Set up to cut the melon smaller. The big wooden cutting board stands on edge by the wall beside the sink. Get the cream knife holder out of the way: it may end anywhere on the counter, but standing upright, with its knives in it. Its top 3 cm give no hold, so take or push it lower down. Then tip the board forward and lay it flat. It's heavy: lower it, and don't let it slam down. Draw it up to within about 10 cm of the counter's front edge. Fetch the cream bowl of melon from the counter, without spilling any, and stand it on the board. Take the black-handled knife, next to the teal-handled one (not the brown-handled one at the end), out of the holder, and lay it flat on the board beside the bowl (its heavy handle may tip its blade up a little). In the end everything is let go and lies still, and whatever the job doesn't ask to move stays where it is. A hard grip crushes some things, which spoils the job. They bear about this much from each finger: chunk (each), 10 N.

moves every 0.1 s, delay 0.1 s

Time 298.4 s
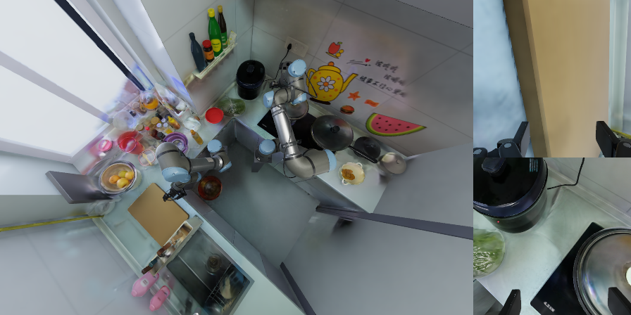C574 R568698435499588548600501501087 L347790239438556445458417463071

L503484504
L504484504
L503485504
L502492502
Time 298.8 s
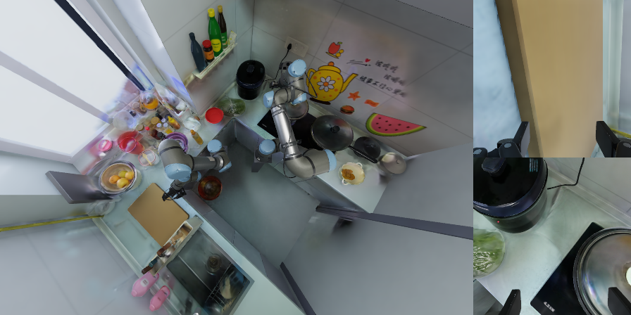C574 R568698435499588548600501501087 L349784240438556445458417463071

L500497501
hold
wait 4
L497498498501499500500
L494496494
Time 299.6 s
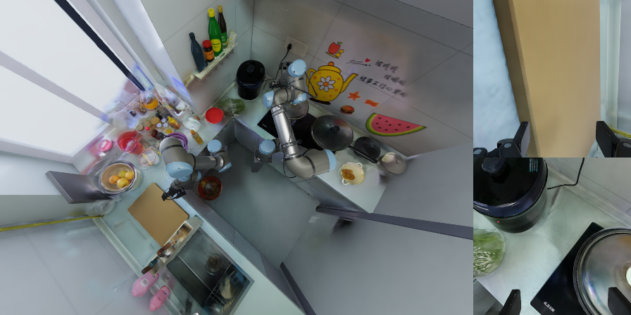C574 R568698435499588548600501501087 L349783240438556446458417463071

L491493491503498500500
L490491488504497500500
L488487486505496500500
L486483484505495499500
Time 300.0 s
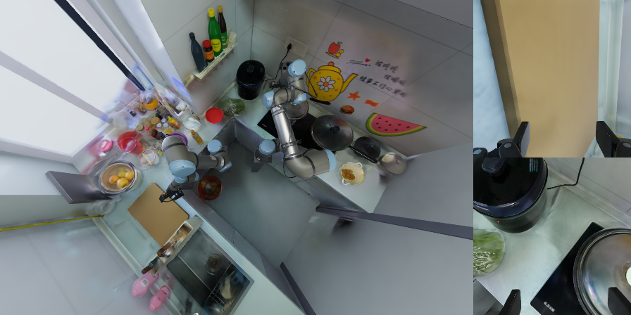C574 R568698435499588548600501501087 L346780237439558446459419459071

L485478482506495499500
L486473481507494499500
L488468480507494500500
L490463481507494500500
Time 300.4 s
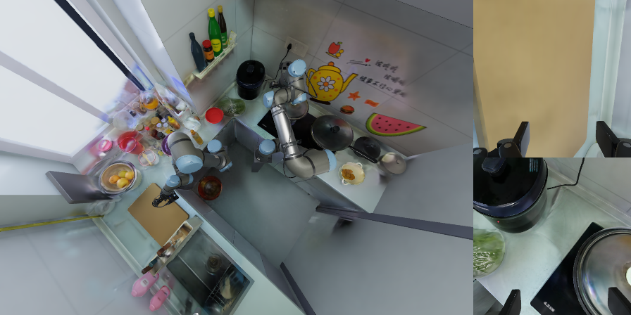C574 R568698435499588548600501501087 L341772230444563447461423450071

L493458481507493499500
L497454482508493499500
L501449484508492499500
L505446486508492500500
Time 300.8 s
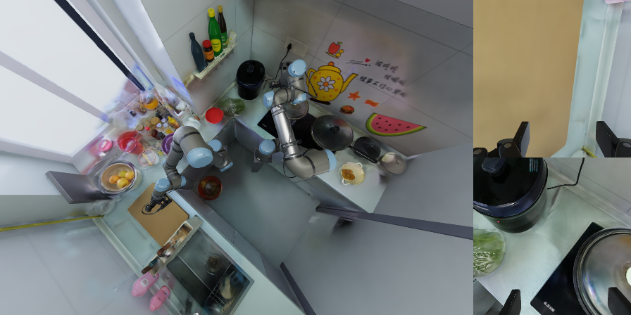C574 R568698435499588548600501501087 L339757224449569448465429439071

L509443489508492499500
L515442492508492499500
L519441496508493499500
L523442499507493500500
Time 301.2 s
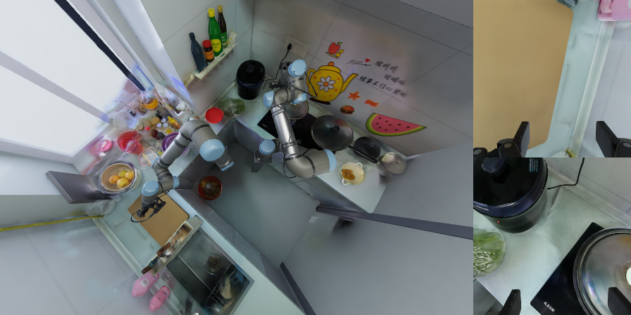C574 R568698435499588548600501501087 L342736220455575451471436429071

L525443502507493500500
L528446505506492500500
L528449507506493499500
L528455508505494499500
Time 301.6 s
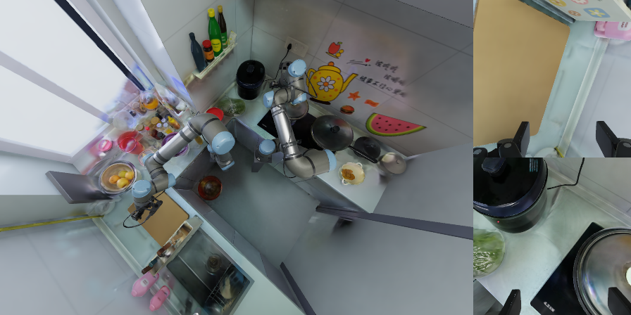C574 R568698435499588548600501501087 L352716221459579454478442421071

L527460509505495500500
L525467509504495500500
L521473508504496500500
L515481506502497500500
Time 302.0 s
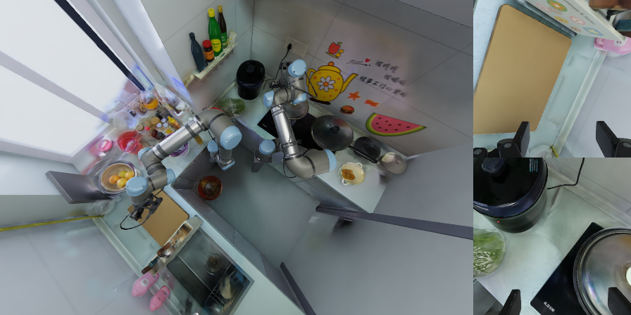C574 R568698435499588548600501501087 L361702225463582456483447417071

L509488504
L504495502
hold
hold
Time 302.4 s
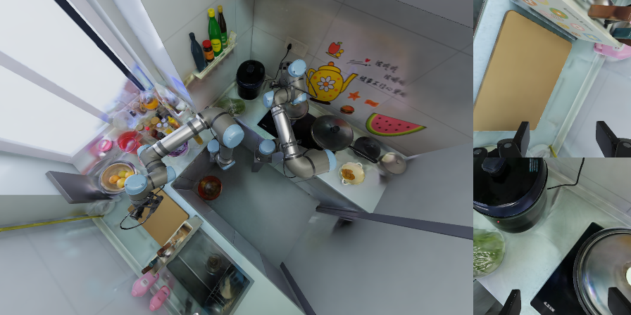C574 R568698435499588548600501501087 L364698226463582456485448416071

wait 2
L494503499501500498500
L478509497502499493500
L455519496503499486500
L432528498503499479500
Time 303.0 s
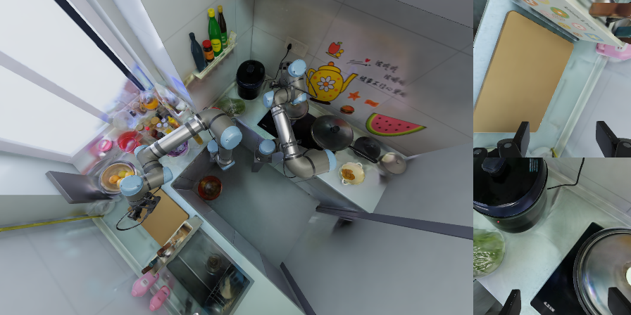C574 R568698435499588548600501501087 L360700225468585457483451415071

L415536504500500473500
L403541512497501470500
L398544523492503469500
L399544533489505470500
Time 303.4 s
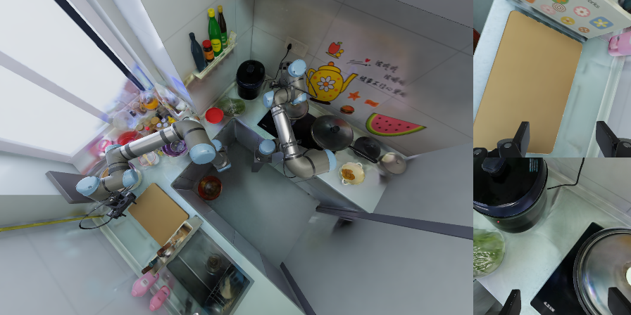C574 R568698435499588548600501501087 L329712227498590457467459415071

L406541540487507473500
L418536542487508477500
L436529537488508483500
L459519526492506489500
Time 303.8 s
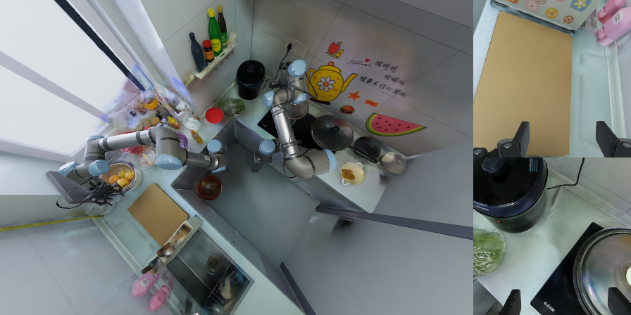C574 R568698435499588548600501501087 L296726240522580444447461425071

L482509512496503496500
L495503503
L500502500
hold
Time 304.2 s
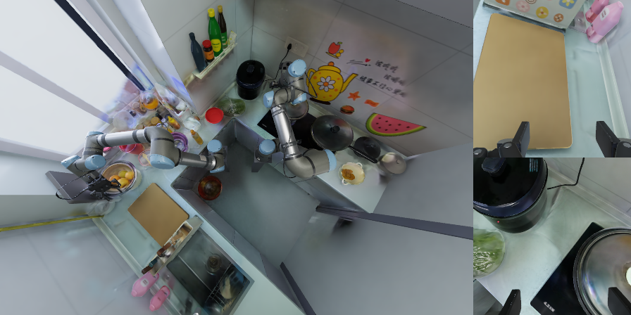C574 R568698435499588548600501501087 L288730244525575439442461429071

hold
R502500500500501500500
R509500502500504501500
R519501504499509501500
R531501506499514502500
R541501505499518502500
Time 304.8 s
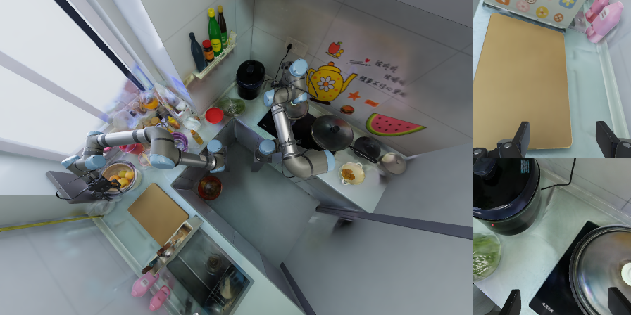C574 R572698436501588547600502495087 L288730244525575439442461429071

R552502504500522503500
R561503502499526504500
R571505498499529504500
R580506492499532505500
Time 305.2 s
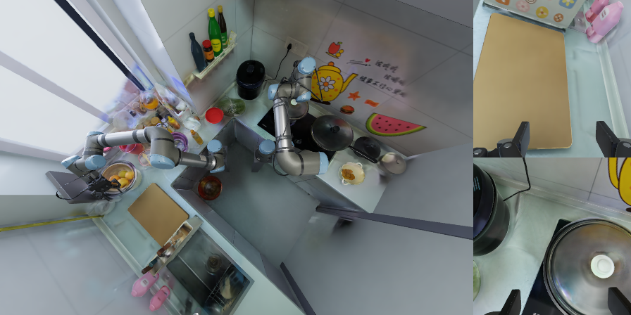C574 R591699437511589544594505466087 L288730244525575439442461429071

R588508484500534505500
R595509475501537505500
R599511464501538505500
R601513452501539505500
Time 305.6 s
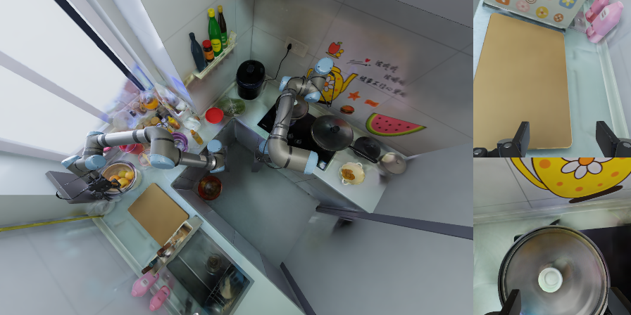C574 R624702432523590537570510429087 L288730244525575439442461429071

R602515440501540505500
R599517428502541505500
R595518416503541505500
R588519406503540504500
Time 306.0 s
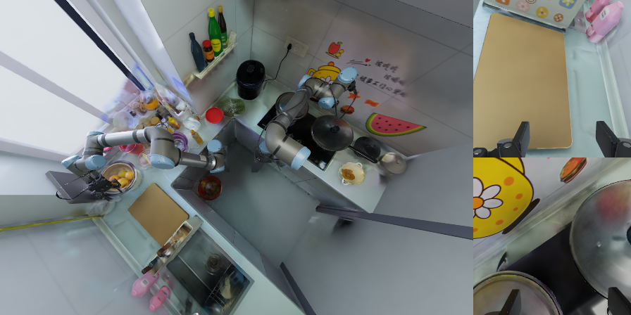C574 R661708410533591523526515405087 L288730244525575439442461429071

R579521397503539504500
R569522391503538503500
R557522387503536503500
R546522388503534502500
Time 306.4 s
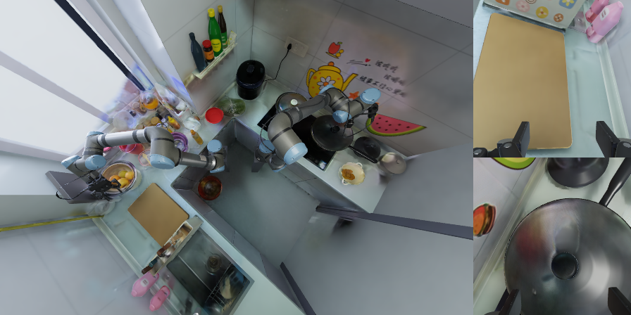C574 R691716373537593509477519405087 L288730244525575439442461429071

R535521391503531502500
R525520397504529502500
R516518407503525502500
R509516419503522501500
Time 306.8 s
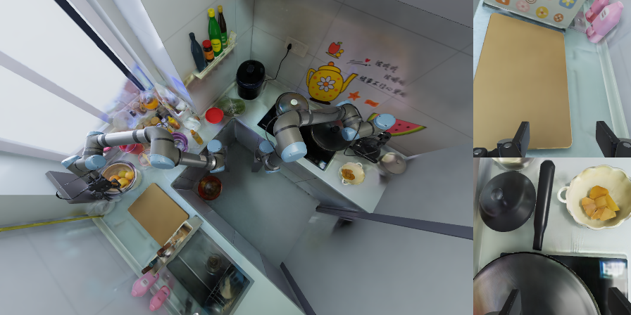C574 R704723334535594498441521422087 L288730244525575439442461429071

R505513434502517501500
R502510450501513500500
R501506470501508500500
R500503487500504500500
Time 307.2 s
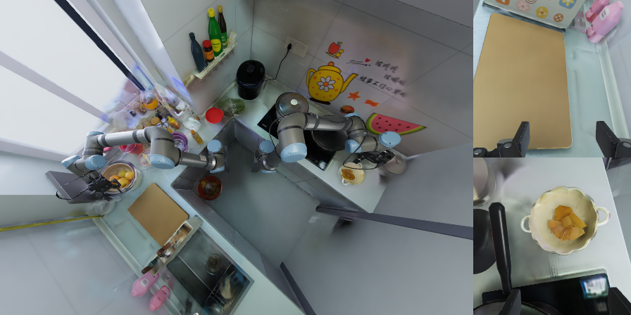C574 R706728311534594493426522436087 L288730244525575439442461429071

R500502497
hold
hold
hold
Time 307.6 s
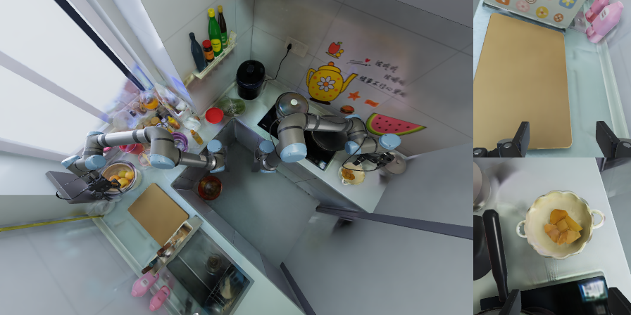C574 R706728309533594493425522438087 L288730244525575439442461429071

R502503499501501500500
R504512498502506499500
R507525495504513499500
R509539492506520499500
R510549490508525499500
R509556489510528498500
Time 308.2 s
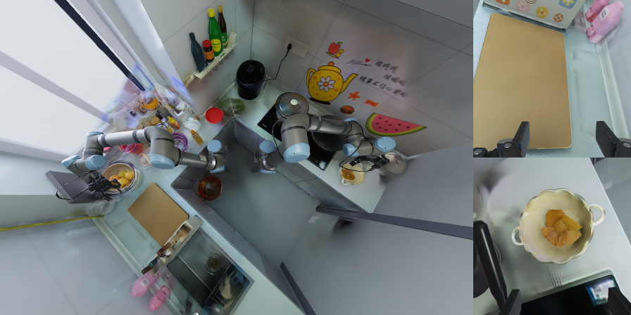C574 R709738308533594492415526453087 L288730244525575439442461429071

R506559488510530498500
R504560488510531498500
R501558488510530499500
R498553489509528498500
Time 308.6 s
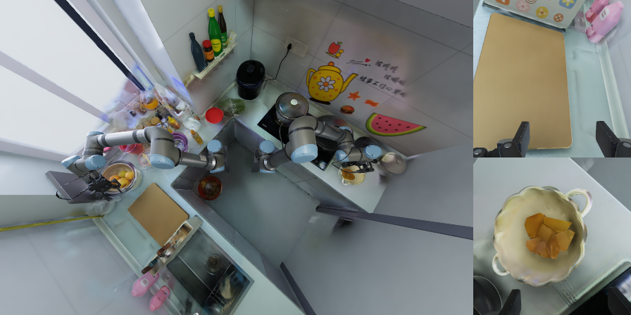C574 R712759304532594492406532491087 L288730244525575439442461429071

R496545490508524499500
R496535493506519499500
R497522495504511500500
R498510498502505499500
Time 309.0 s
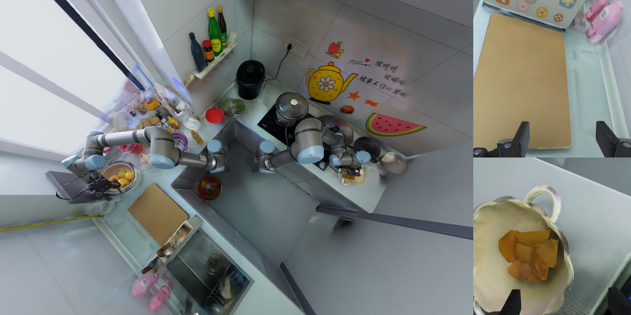C574 R711774301531595492408532521087 L288730244525575439442461429071

R498503499
R499501499
hold
hold
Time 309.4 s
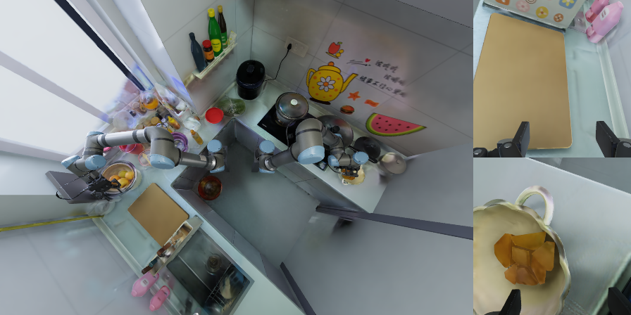C574 R711776300532594492409533524087 L288730244525575439442461429071

hold
R499506497500500500487
R499511495500501500487
R499512496500501501488
R501512498500500501484
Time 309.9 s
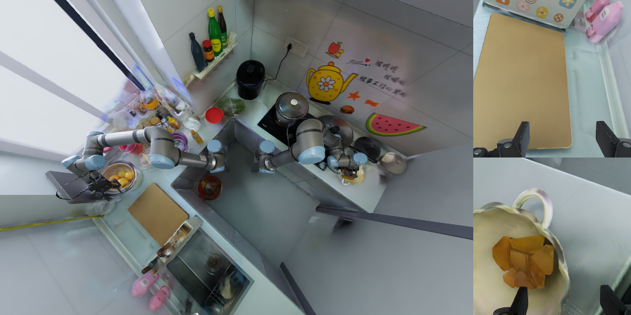C574 R711778299532594492409533525075 L288730244525575439442461429071

R503513498500500500486
R504511498500500500485
R503512499500500500482
R504513499500500500486
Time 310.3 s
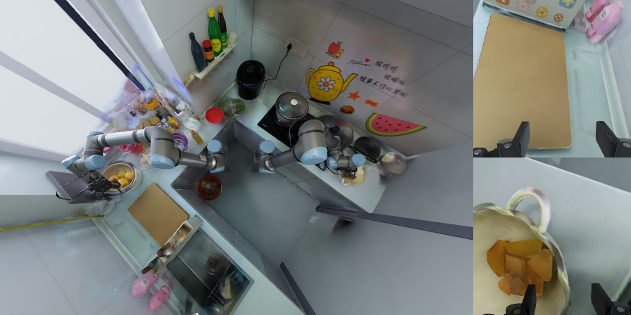C574 R712782299531595492409532525060 L288730244525575439442461429071

R503510499500500500486
R502509499500500500491
R502508499500500500492
R503509499500500500482
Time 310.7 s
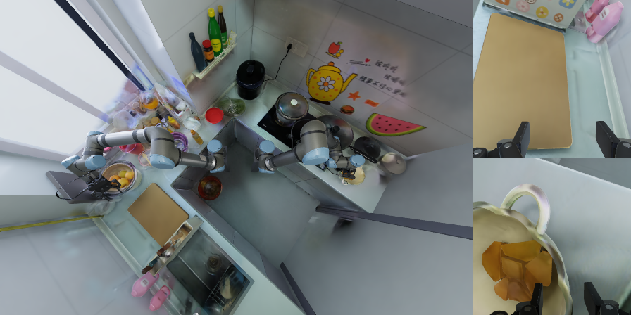C574 R713785299532595492409533525042 L288730244525575439442461429071

R501507499500500501489
R501503500500500500490
R501502500
R500501500500500500472
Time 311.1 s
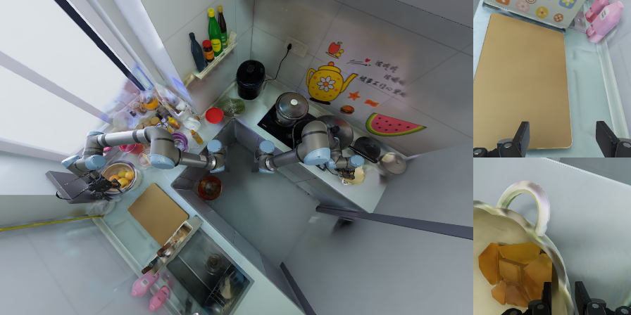C574 R713787298531595492409532525028 L288730244525575439442461429071

R500502500500500500472
R500501500500500500473
R500500500500500500487
R499498500500500500492
